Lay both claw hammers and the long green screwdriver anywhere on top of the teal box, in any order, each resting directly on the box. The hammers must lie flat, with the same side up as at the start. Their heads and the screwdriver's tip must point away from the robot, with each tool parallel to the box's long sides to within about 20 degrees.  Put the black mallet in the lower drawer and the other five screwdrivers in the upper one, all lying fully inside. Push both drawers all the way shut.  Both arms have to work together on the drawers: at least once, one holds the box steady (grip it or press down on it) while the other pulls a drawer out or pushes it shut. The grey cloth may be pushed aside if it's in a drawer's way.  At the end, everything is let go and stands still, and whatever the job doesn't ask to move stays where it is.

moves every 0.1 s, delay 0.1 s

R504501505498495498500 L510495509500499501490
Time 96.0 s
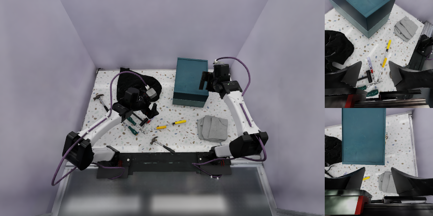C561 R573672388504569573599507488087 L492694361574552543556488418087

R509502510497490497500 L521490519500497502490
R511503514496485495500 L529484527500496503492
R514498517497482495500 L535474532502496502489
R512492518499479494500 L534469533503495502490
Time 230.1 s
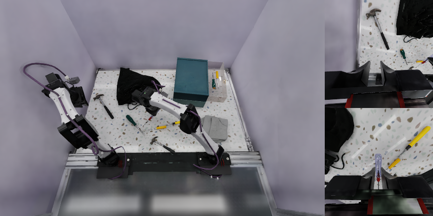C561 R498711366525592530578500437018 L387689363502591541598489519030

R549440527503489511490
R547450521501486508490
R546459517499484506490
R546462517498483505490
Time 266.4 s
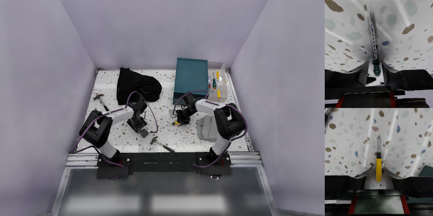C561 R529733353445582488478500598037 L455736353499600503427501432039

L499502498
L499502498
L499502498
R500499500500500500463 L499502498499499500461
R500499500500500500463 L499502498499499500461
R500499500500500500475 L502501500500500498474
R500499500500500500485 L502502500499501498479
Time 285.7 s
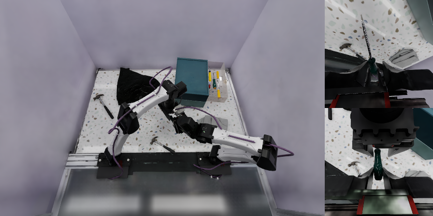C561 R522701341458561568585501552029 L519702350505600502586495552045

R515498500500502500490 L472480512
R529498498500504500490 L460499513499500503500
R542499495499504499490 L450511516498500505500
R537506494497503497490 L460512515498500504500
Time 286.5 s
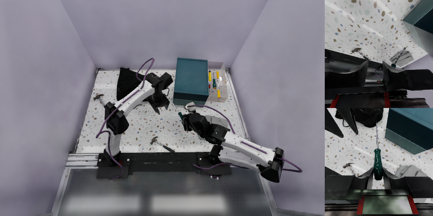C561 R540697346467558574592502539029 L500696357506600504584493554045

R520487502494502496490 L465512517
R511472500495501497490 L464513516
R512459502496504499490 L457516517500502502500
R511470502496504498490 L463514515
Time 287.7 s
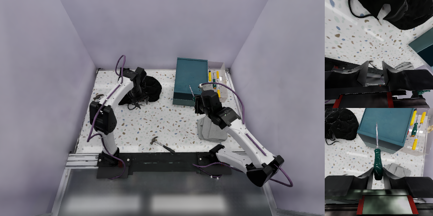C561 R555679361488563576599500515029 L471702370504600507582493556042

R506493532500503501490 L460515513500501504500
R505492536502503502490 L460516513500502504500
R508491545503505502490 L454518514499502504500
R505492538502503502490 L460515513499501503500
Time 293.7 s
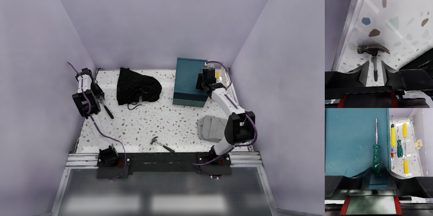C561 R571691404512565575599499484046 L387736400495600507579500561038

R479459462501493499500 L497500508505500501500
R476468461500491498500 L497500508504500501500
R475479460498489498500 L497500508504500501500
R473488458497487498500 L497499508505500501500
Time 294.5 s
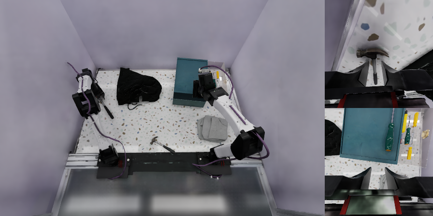C561 R558686384500571571600497502046 L387736402494599510580499561038

R479498467498487498500
R480497468499487499500
R480500467499487499500
R476505460498484499500
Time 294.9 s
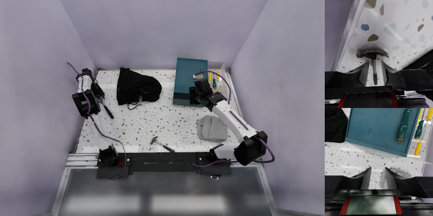C561 R552689374493574567599496514046 L387736402494599511580499561038

R480500469500486499500
R481501470500487499495
R480502470500486500495
R475506463500484500500
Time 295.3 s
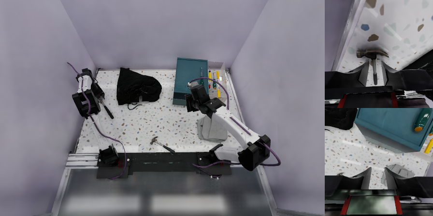C561 R545693364485577563596496527042 L387736402494599511580499561038

R481503470500487500500
R481502471501487501500
R480503471501487502500
R476508464501485502500
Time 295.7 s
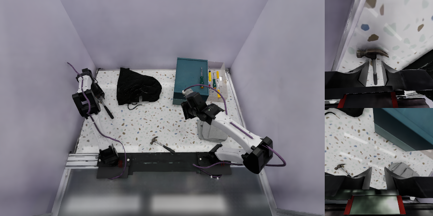C561 R540697354478579558591496540042 L387736402494599511580499561038

R480503473502488503500
R479501475503489504500
R476501475503489505500
R471504468503487506500
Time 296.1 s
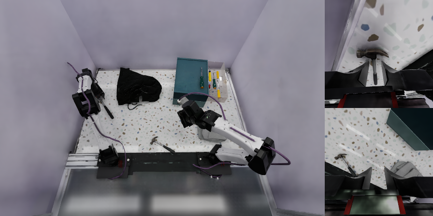C561 R535701345472580552586496552042 L387736402494599511580499561038

R476501476503490506500
R477500479504491507500
R475500478505491507500
R471503471505488508500
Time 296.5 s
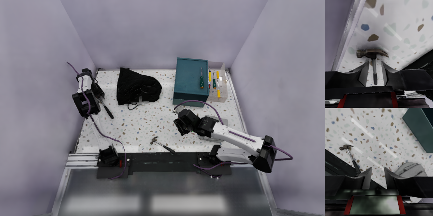C561 R529706335465581547578497563042 L387736402494599511580499561038

R475499478505490507500
R476498481506492508495
R474498480506492509495
R471501474506490509500
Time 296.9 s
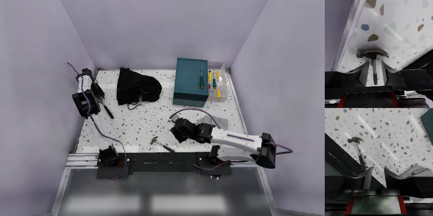C561 R523711324457580541567498574037 L387736402494599511580499561038

R475499479505492509500
R476496485505495510500
R478495489506496509500
R478496488505496508500
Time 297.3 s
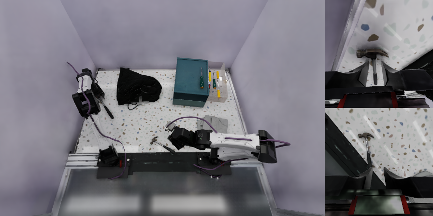C561 R518714316450578537559500581037 L387736402494599511580499561038

R480496490505497508500
R482495493504498507500
R485494494504499507500
R485493495504499507500
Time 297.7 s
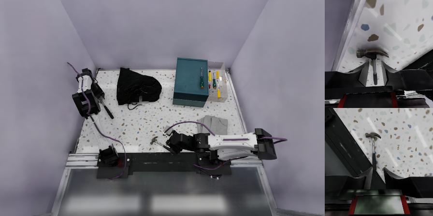C561 R515716312446577535554500584037 L387736402494599511580499561038

R486494496504499506500
R487494496504499506500
R487494496503499506500
R489493497503500506500
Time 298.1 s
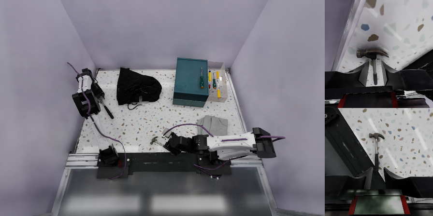C561 R513717310444576534552500586037 L387736402494599511580499561038

R490492499503501505500
R491491501503501505500
R492491502503501505500
R492491502503501505500
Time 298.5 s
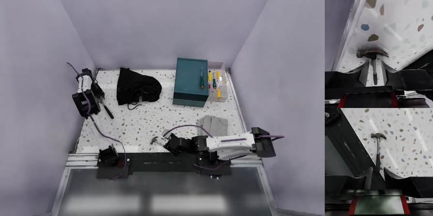C561 R512717309443575534551500586037 L387736402494599511580499561038

R493491502503501505500
R494492502502501504500
R495493501501501503500
R497495501
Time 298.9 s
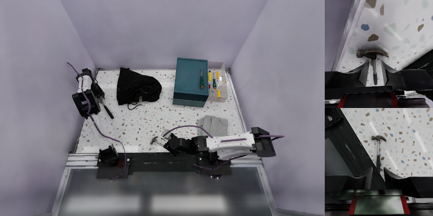C561 R511716310442573535552500586037 L387736402494599511580499561038

R498495500
R498496500
R498496499
R498497499
R498497500
R499497500
R499497500
R499497500
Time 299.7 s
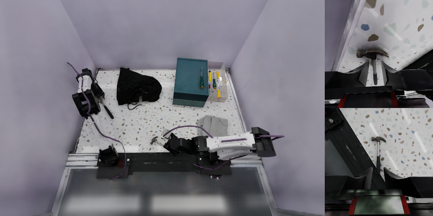C561 R511716310441572536552500585037 L387736402494599511580499561037

R499498500
hold
hold
hold
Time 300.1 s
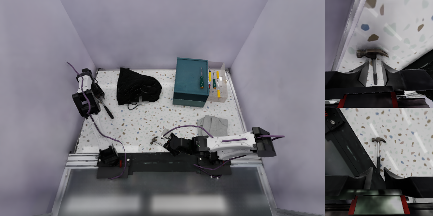C561 R510715310440572536552500585037 L387736402494599511580499561037

hold
hold
R495515503 L500502499500499500486
R490528507 L500504499500499500486
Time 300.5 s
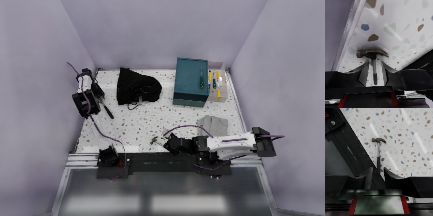C561 R510715310440572536552501585037 L386736402493599511579499561034

R488533508 L501505500500500500490
R488543509 L503505500499500500476
R487544510 L504505501499501500477
R486538509 L504505500499501500486
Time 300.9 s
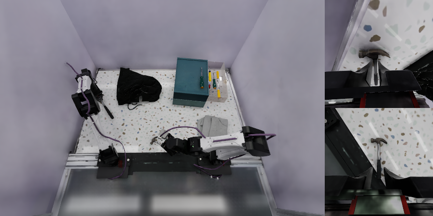C561 R506725312442573536553500585037 L386736402493599512579498561012

R491525506 L504499500499500499490
R494511502501498503500 L504492500499500499490
R497503501501498503500 L504480500499500499490
R502506500 L504470499
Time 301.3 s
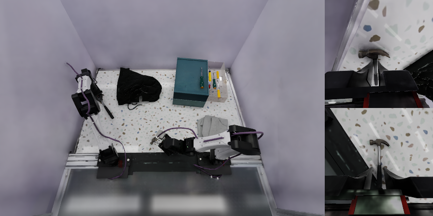C561 R503730313441572536553501585037 L386736402493599511579498561012

R505508500 L503464500
R506509500 L503463500
R506509500 L504468498
R505508500 L505474495
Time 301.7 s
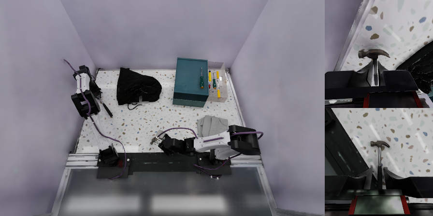C561 R503730313440571536552501585037 L385728403493599513579498561012

R503505500 L505478495
R502503500 L505480496
L504482497
L504483497
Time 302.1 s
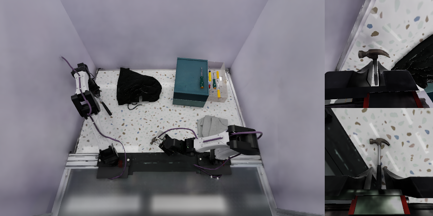C561 R504731313440572536552501586037 L385723402493599512579498561012

L504483497
L504484497
L504487497
L504489497
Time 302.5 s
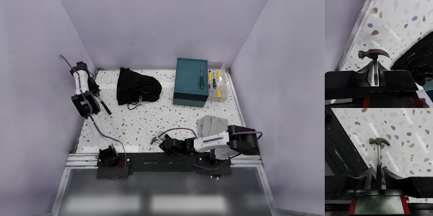C561 R504731313440572536552501586037 L385721402493599512579498561012

L504492497
L504492498
L503492499
L503492499
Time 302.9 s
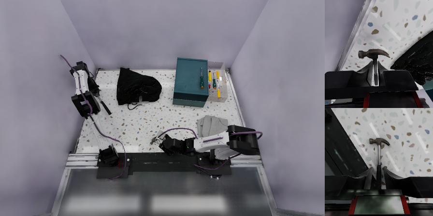C561 R504731313440572536552500586037 L386721402493599511579499561012

L503492499
L503495500
L503498499
L503499500
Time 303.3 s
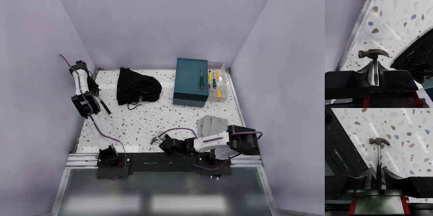C561 R504731313440572536552500586037 L386719401493599511579499561012

L502501501
hold
hold
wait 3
R500502500500500500488
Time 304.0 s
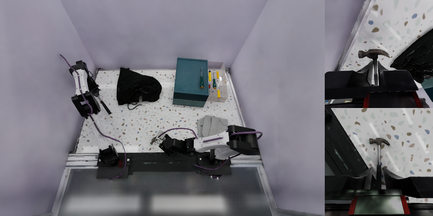C561 R504731313440572536552500586037 L386719401494599510579499562012

R500505500500500500488
R500505500500500500466
R499503500500500501474
R498500500500500501484
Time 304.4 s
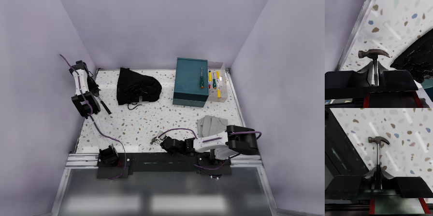C561 R504733313441572536552500585015 L386719401494599510579499562012

R498500499500500501486
R498500499500500501486
R498500499500500501486
R500493498
R503487497
R509472493
R514458491
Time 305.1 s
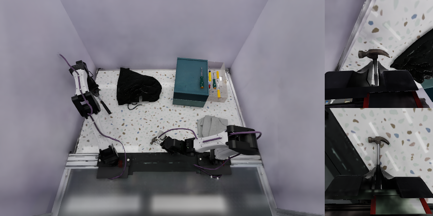C561 R506732313442573536552499585015 L386719401494599510579499562012

R516445488
R516440487
R512455492
R511474497501502498490
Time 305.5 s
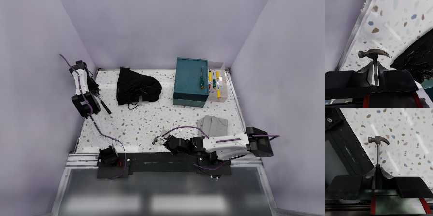C561 R509718310438571534550502586015 L386719401493599511579499562012

R510491500501503496490
R507495501501502497490
R502491501
R499489501
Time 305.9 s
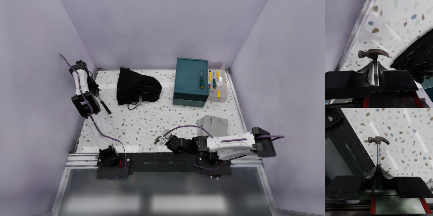C561 R512717309442574535551500586015 L386719401493599511579499562012

R497488501
R495488500501501503490
R496490501501501503490
R498495501
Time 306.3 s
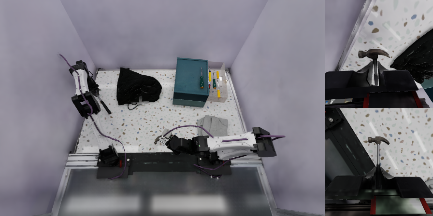C561 R511715309441573536552500585015 L386719401493599511579499562012

hold
hold
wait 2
R504494511499503499490 L514498494
R508487522498506498490 L528497488500501500490
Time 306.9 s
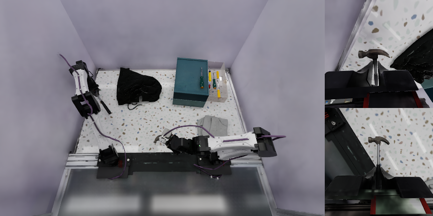C561 R511714310441572537553500585015 L386719401493599511579499562012

R511479531497509497490 L540494482
R509481526497506498490 L537481489503502501490
R510483523496504497490 L536470495508501503490
R513487522496503495490 L534471495509500503490
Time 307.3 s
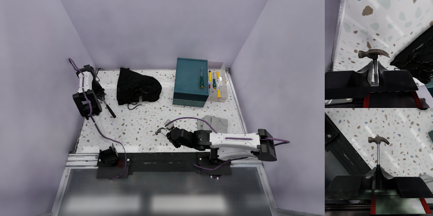C561 R513707319445572543563502578015 L398722397496600506580500559012

R515484529495505495490 L539478484505499502490
R510487522496503496490 L532482486503500502490
R510488521496503495490 L534484487504500502490
R511491521495503494490 L535485486504499502490
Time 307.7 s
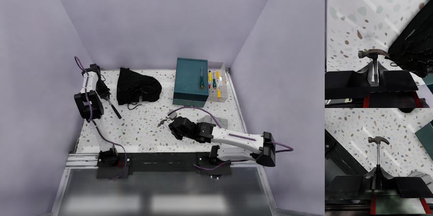C561 R517700329450573546570503571015 L407719393496600508581499559012

R513488527495504494490 L540485480503499501490
R511490523496504495490 L533483484503499501490
R510489521496503495490 L534483485504499501490
R510490521495503495490 L534484484503499501490
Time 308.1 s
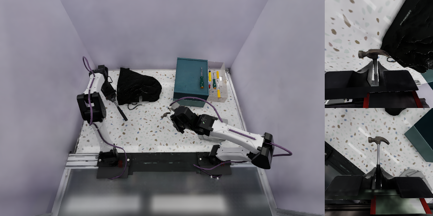C561 R520694338457575549577502564015 L420717389495599509582499557012

R512486528495505496490 L539487479
R510490524496504497490 L533487482
R509490522496504497490 L534487481
R509490522496504496490 L533487479
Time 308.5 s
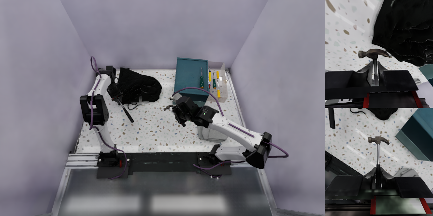C561 R523688347462577552582502557015 L431715385495599509583499556012

R511486529496506496490 L538488476502499501490
R509489524497504497490 L532488479
R510490524497504497490 L534488480
R511492525496505497490 L533489480
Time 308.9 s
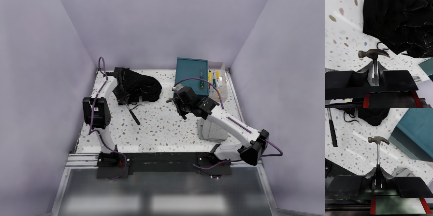C561 R526683355468577555587501549015 L441714381495599510583499555012

R512489532496507497490 L537490476
R509492526496505498490 L530491478
R509494526497505498490 L531490477500499501490
R510495527497506498490 L529490476
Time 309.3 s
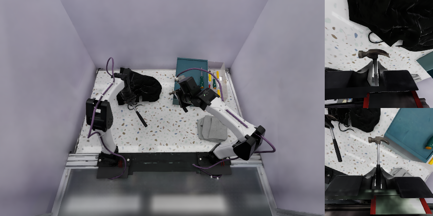C561 R529677365475578557592500540015 L454712377496599512584497554012

R512494534497508498490 L534490472
R510496529498506498490 L527490474
R511498530498507498490 L529488474499499501490
R511500531498508498490 L528487475
